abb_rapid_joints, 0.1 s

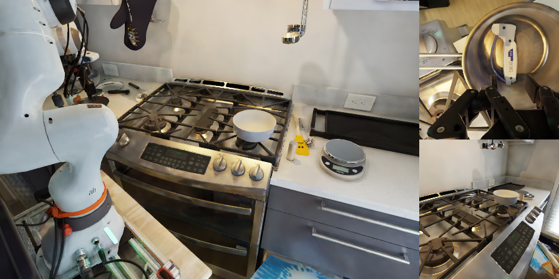R joints 70 32 -6 -93 0 121 69, 294 600 140, 1 -9 -100, 8 99 -9, 44. Camera -70 -522 633, 58 57 -59, 68 -73 -3
MoveAbsJ [70.2,31.9,-6.5,-93.1,-0.3,121.5,68.8], vmax, fine, tool0;
g_MoveTo 43.9;

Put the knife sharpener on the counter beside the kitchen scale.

MoveAbsJ [69.6,32.7,-6.1,-93.2,0.9,123.3,68.0], vmax, fine, tool0;
g_MoveTo 43.7;
